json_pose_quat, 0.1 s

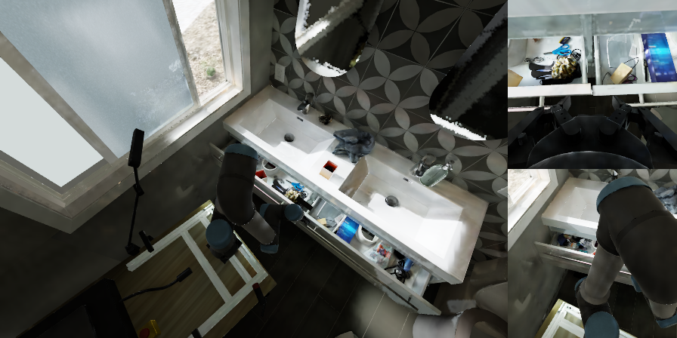R 388 -205 -94, 40 -1 -92, -4 -100 -1, 85. Camera -106 -306 1109, 40 35 -85, 65 -76 -1
{"arm": {"position": [0.388, -0.205, -0.094], "rotation": [0.001, -0.979, 0.018, -0.202], "gripper": 0.085}}

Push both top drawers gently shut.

{"arm": {"position": [0.407, -0.207, -0.092], "rotation": [0.000, -0.974, 0.018, -0.228]}}
